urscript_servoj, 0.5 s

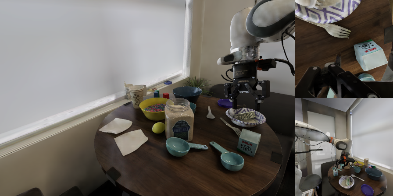R joints 7 -16 -9 -128 11 98 -80, 405 37 118, -22 24 -95, -94 19 27, 75. Camera 293 622 393, 68 -62 -38, -70 -71 -8
servoj([0.1197, -0.2761, -0.1537, -2.2270, 0.1911, 1.7106, -1.4024])
rq_move(40)

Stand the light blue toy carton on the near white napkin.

servoj([0.1717, -0.4957, -0.0822, -2.4423, 0.1506, 1.8837, -1.4569])
rq_move(41)
